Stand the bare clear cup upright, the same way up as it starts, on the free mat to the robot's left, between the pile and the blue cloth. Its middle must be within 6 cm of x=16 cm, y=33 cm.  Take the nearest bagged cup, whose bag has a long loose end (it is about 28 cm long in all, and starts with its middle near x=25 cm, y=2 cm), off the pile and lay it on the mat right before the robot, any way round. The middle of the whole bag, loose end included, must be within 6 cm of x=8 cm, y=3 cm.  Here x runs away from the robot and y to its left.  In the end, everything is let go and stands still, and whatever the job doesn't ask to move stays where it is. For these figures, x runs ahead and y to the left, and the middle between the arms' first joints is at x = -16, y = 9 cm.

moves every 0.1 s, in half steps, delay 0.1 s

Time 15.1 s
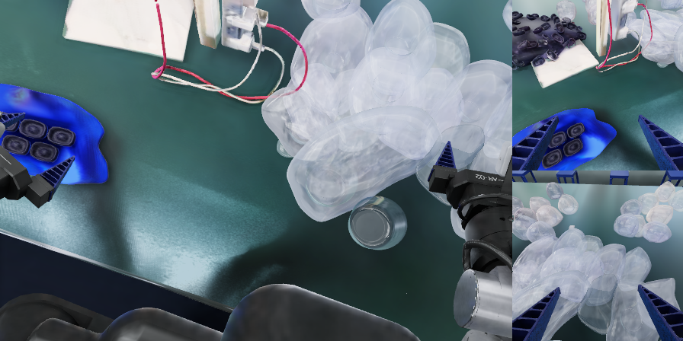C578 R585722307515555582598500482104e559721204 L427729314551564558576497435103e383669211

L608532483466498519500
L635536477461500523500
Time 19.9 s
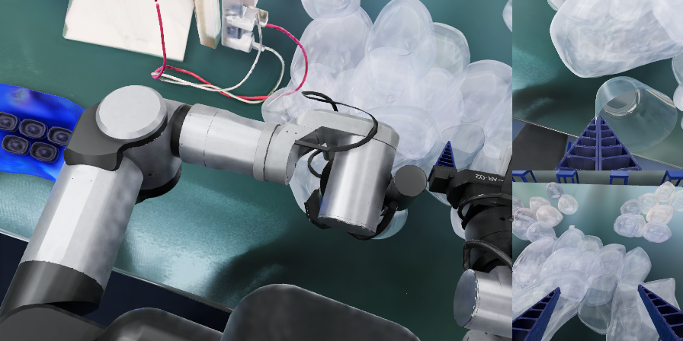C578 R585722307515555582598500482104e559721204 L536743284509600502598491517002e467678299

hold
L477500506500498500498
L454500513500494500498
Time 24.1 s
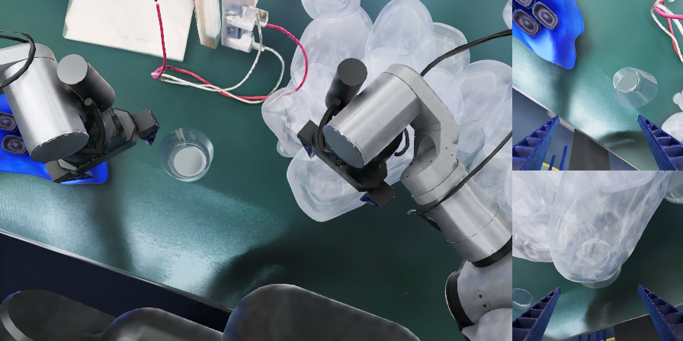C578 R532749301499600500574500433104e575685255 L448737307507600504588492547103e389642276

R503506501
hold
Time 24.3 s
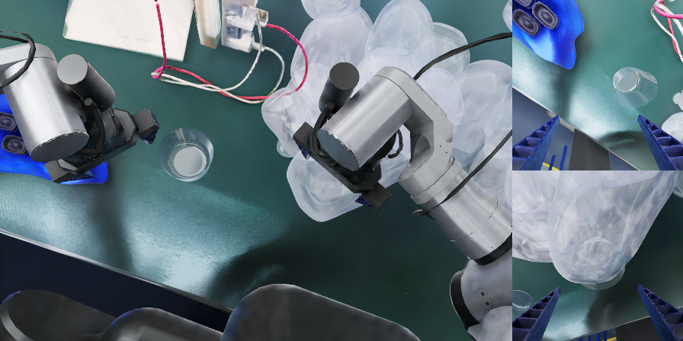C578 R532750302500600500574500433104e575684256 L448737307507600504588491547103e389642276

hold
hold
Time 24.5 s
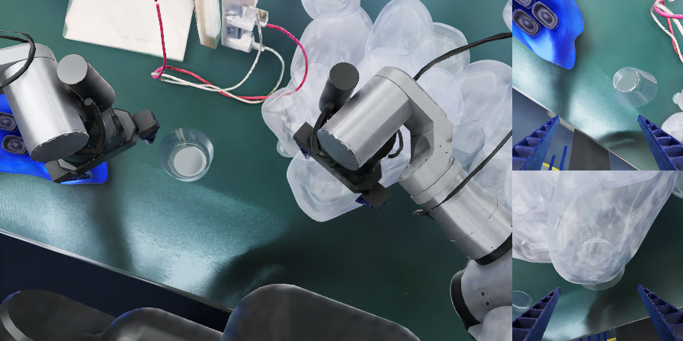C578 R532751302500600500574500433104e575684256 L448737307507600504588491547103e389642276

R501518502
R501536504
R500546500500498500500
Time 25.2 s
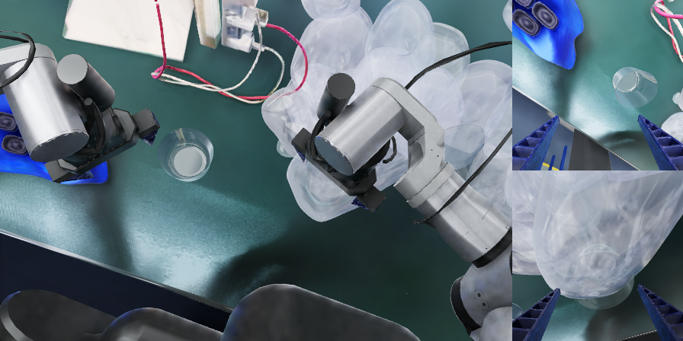C578 R533761302500600501574500433104e574685255 L448737307507600504588491547103e389642276

R499534498
R499520498500500500460
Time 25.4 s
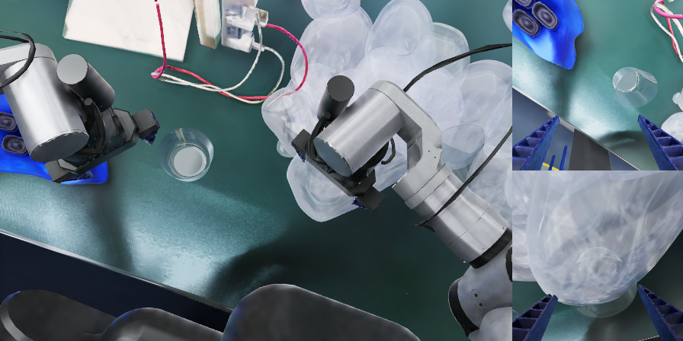C578 R532765302500600501574500433097e574686255 L448737307507600504588491547103e389642276

R501508497500500500460
R499502498500498500460
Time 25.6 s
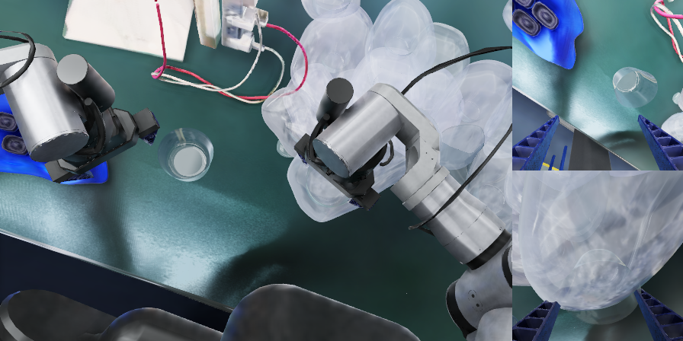C578 R532765302500600501574500433085e574686255 L448737307507600504588491547103e389642276

R499502498499500498460
R499502498499500498460
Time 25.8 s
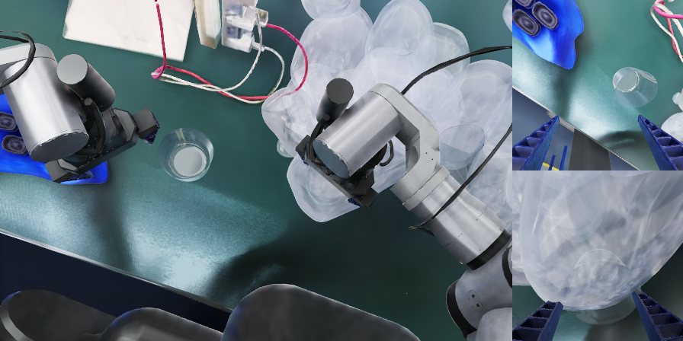C578 R532765302500600501574500433085e574686255 L448737307507600504588491547103e389642276

R499502498500500500460
R499476498
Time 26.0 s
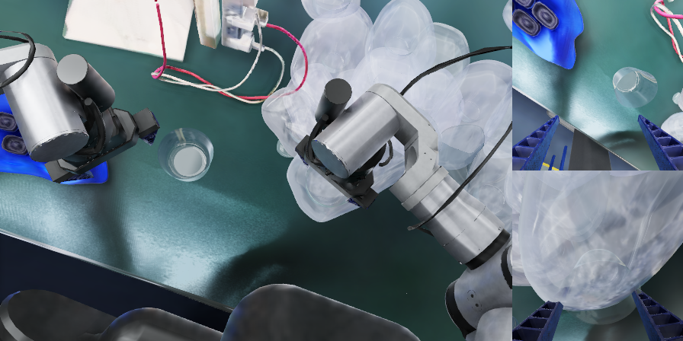C578 R532765302501600500574500433085e574686255 L448737307507600504588491547103e389642276

R499450496
R489430485
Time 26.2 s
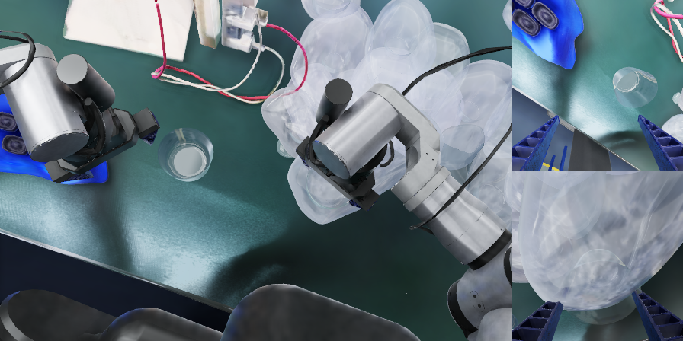C578 R533761301501600500574499433085e575685255 L448737307507600504588491547103e389642276

R481428466
R484456478e518474505
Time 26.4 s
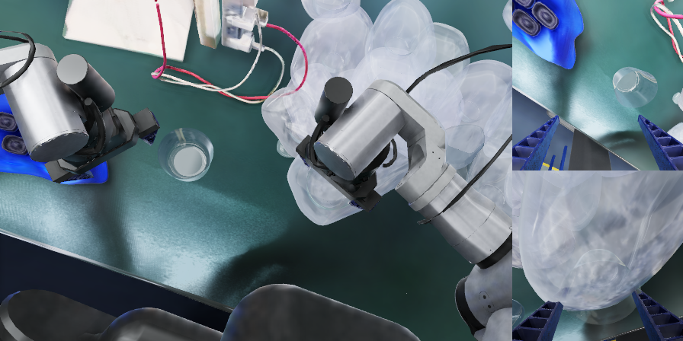C578 R530753297500600500574500433085e577683255 L448737307507600504588491547103e389642276

R493484498e509478508
R503498503
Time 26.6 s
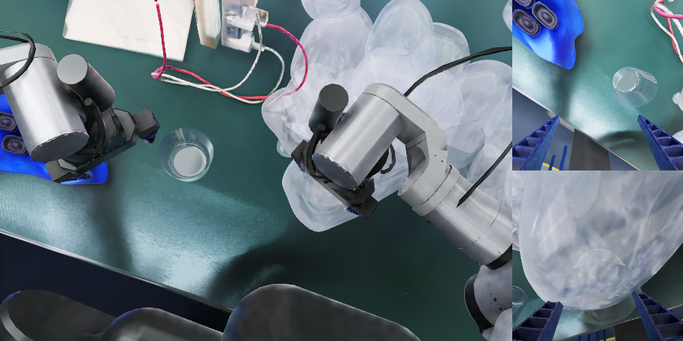C578 R530752297500600500575500433085e578681255 L448737307507600504588491547103e389642276

hold
hold
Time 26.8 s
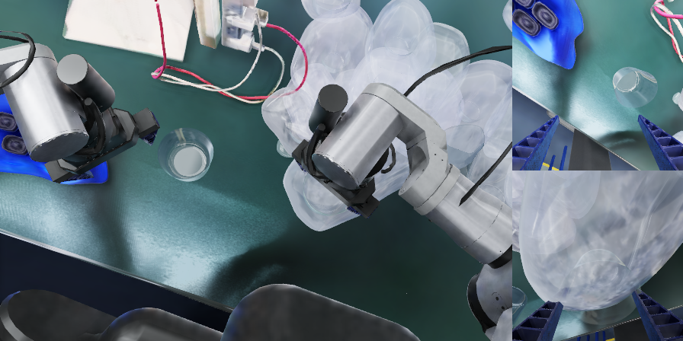C578 R530752297500600500574500433085e578681255 L448737307507600504588491547103e389642276

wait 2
R490498482495506504490
R481498462492512507490
R469500432487520511490
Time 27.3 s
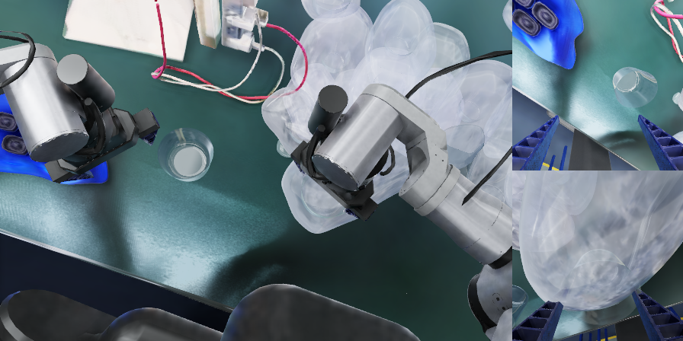C578 R527752292497600496570500428085e580683254 L448737307507600504588491547103e389642276

R461502412484526516490e529514474
R456504403483528518490e536518467
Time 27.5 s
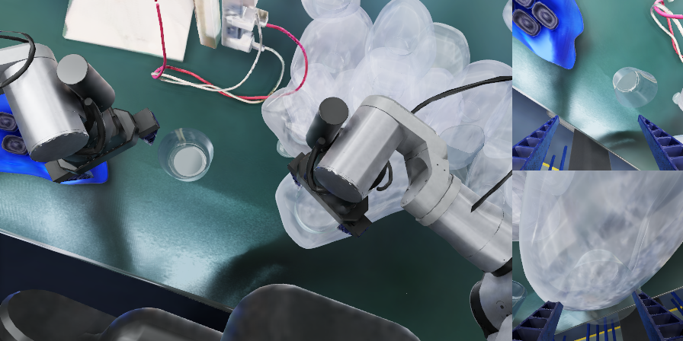C578 R524751285492599492564499423085e582684252 L448737307507600504588491547103e389642276

R457506402480530517490
R462522416482526516490
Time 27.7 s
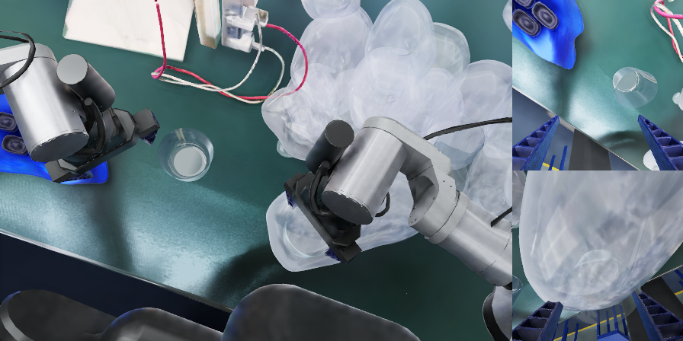C578 R519752275485598487554497416085e585686248 L448737307507600504588491547103e389642276

R471534436486524515490
R482542459489520510490
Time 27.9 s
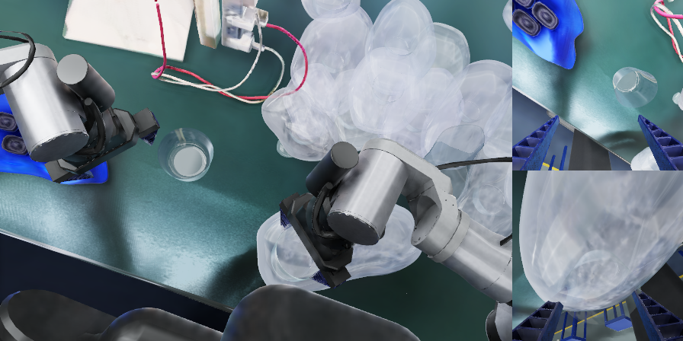C578 R516756267477596483546495411085e587691243 L448737307507600504588491547103e389642276

R490546476490516509490
R497538490493510504490
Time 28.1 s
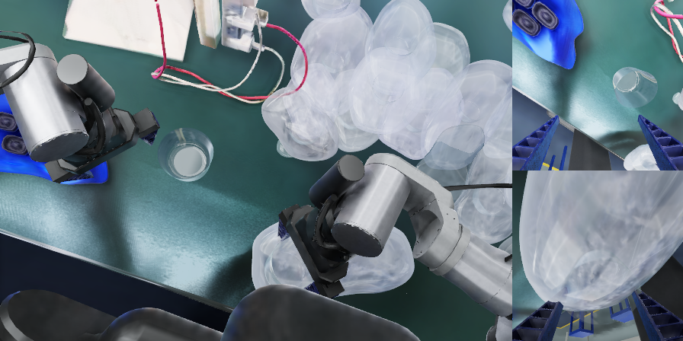C578 R515759266473595482542495409085e587693240 L448737307507600504588491547103e389642276

R503530495
R500516500
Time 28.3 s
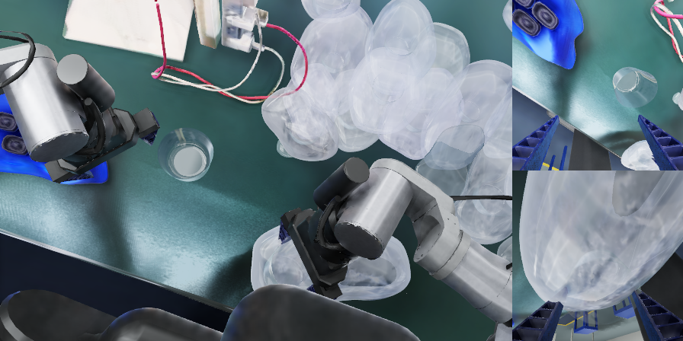C578 R515762266473594481541493409085e587695239 L448737307507600504588491547103e389642276

R499508498
hold
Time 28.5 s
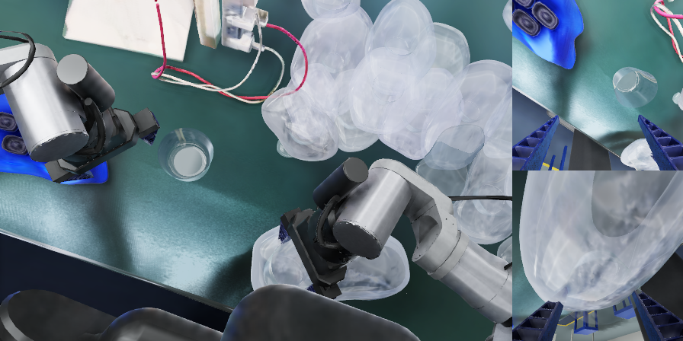C578 R515763265473594481541493409085e587695239 L448737307507600504588491547103e389642276

hold
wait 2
R499500498500500500520
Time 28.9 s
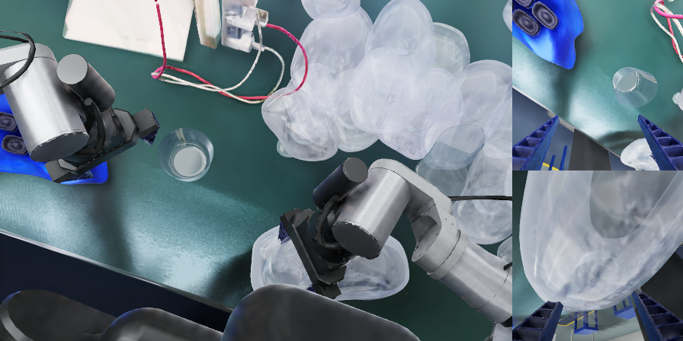C578 R515763265473594481541493409085e587695239 L448737307507600504588491547103e389642276

R500500500500500500520
R502498499500500500517
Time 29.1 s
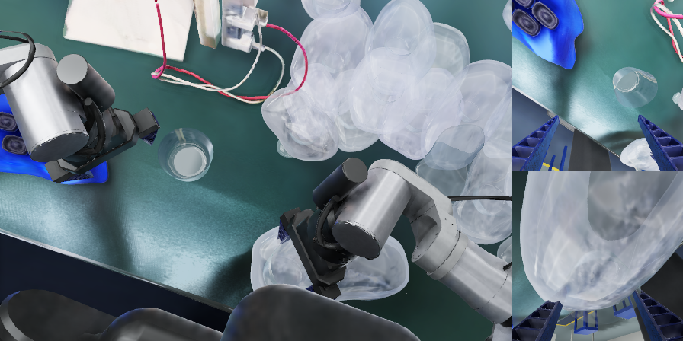C578 R515763265473594481541493409102e587695239 L448737307507600504588491547103e389642276

hold
R508476504
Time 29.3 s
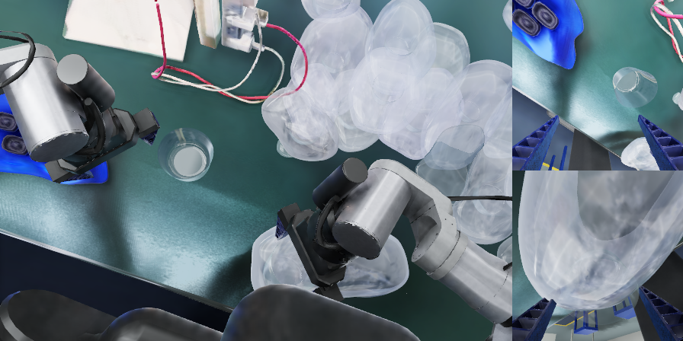C578 R515763265473594481541493409103e587695239 L448737307507600504588491547103e389642276

R513456508
R529428518
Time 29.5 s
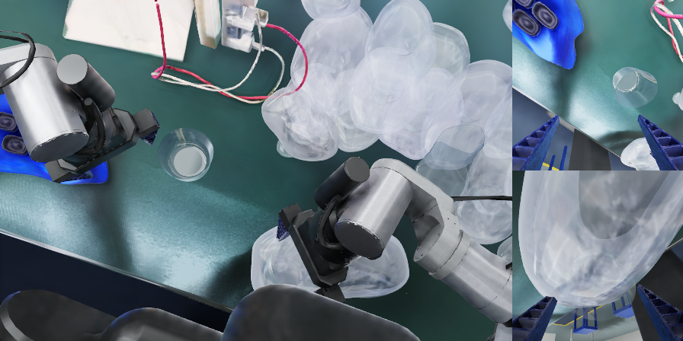C578 R517757266473594480541492409103e589692240 L448737307507600504588491547103e389642276

R542410518
R561408518
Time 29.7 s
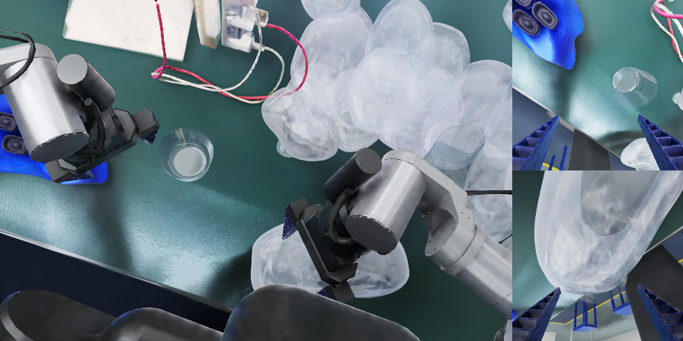C578 R520750267473594480541492409103e592689240 L448737307507600504588491547103e389642276

R571416512
R561436507
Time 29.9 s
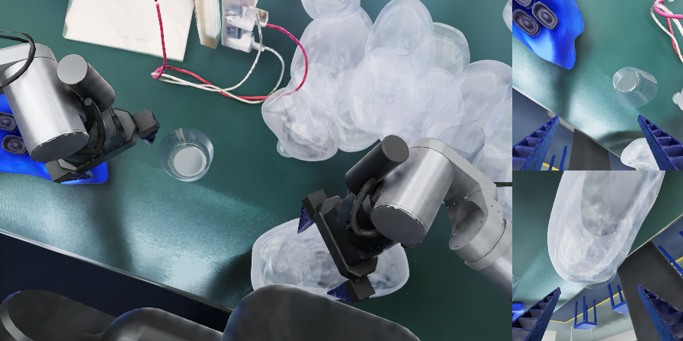C578 R529741268473594480541492409103e597683239 L448737307507600504588491547103e389642276

R544452507e535446493
R522476503e522460497
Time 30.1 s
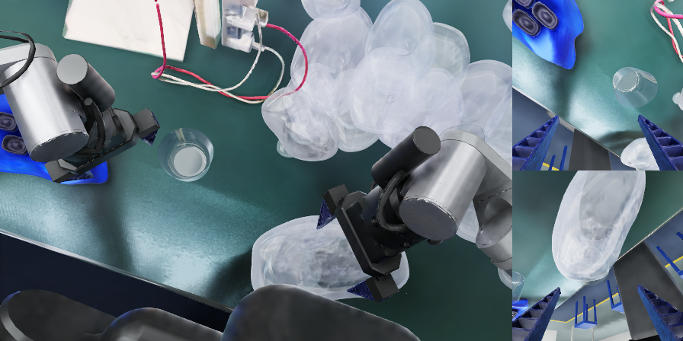C578 R532737268473594480541493409103e599680238 L448737307507600504588491547103e389642276

R510492505
hold
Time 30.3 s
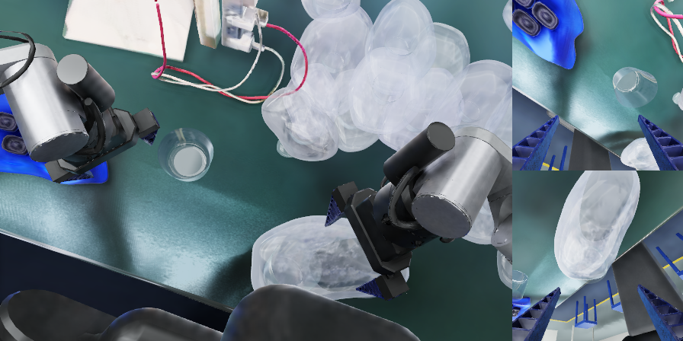C578 R533736268473594481541493409103e601677238 L448737307507600504588491547103e389642276

hold
hold
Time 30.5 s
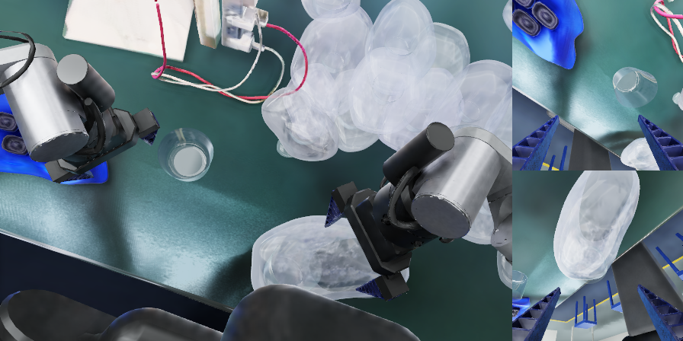C578 R533736268473594481541493409103e601677238 L448737307507600504588491547103e389642276

hold
hold
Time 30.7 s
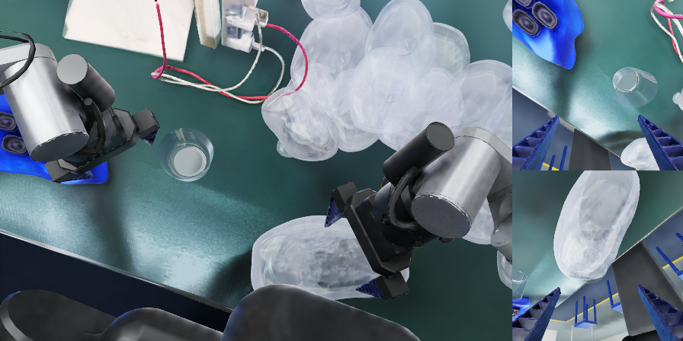C578 R533736268473594481541493409103e601677238 L448737307507600504588491547103e389642276

hold
hold
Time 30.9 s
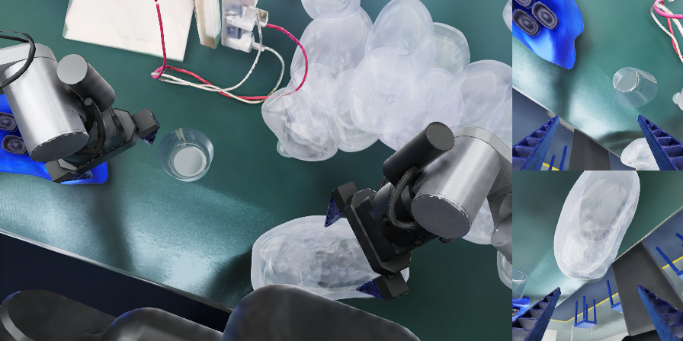C578 R533736269473594481541493409103e601677238 L448737307507600504588491547103e389642276

hold
hold
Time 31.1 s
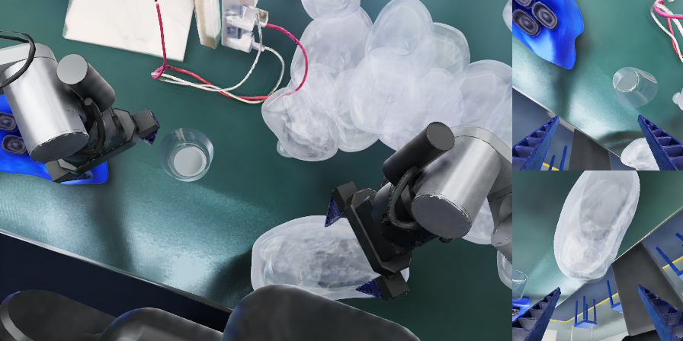C578 R533736269473594481541493409103e601677238 L448737307507600504588491547103e389642276

hold
hold
